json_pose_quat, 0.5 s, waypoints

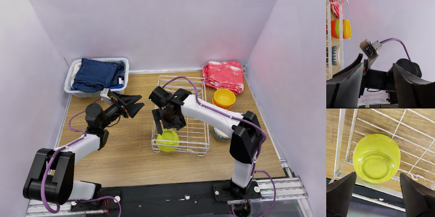R 259 -25 139, 24 11 -96, 24 -97 -5, 74. L 339 98 264, 66 -75 6, 1 10 100, 50. Camera -134 25 896, 56 -3 -83, -6 -100 0
{"right": {"position": [0.259, -0.025, 0.139], "rotation": [0.039, -0.984, -0.115, -0.127], "gripper": 0.074}, "left": {"position": [0.339, 0.098, 0.264], "rotation": [0.691, 0.630, 0.267, 0.234], "gripper": 0.050}}

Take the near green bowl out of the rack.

{"right": {"position": [0.253, -0.020, 0.111], "rotation": [0.033, -0.987, -0.102, -0.122]}}
